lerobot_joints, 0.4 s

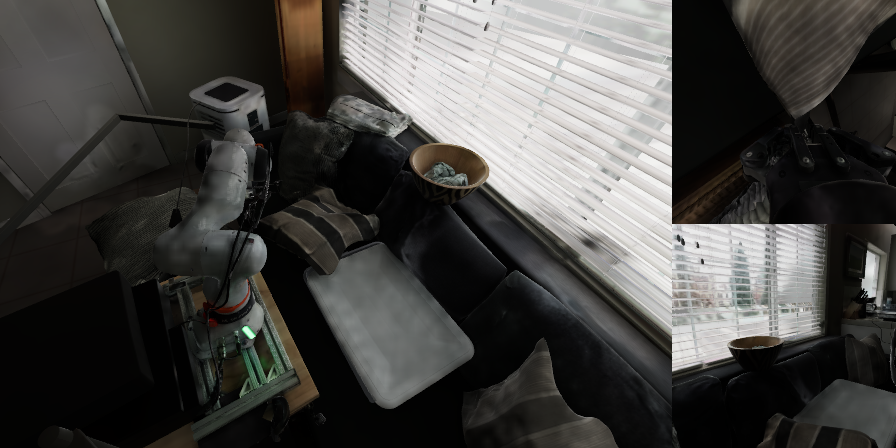R joints 60 71 14 -79 -15 123 -72, 166 537 133, -17 -39 -90, -45 -78 43, 21. Camera 38 -546 1257, 33 60 -73, 88 -48 0
{"j1.pos": 60.2, "j2.pos": 70.5, "j3.pos": 13.7, "j4.pos": -79.0, "j5.pos": -15.3, "j6.pos": 122.6, "j7.pos": -72.0, "grip.pos": 23}

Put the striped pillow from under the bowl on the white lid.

{"j1.pos": 63.4, "j2.pos": 75.0, "j3.pos": 10.8, "j4.pos": -74.3, "j5.pos": -16.3, "j6.pos": 122.7, "j7.pos": -68.3, "grip.pos": 0}
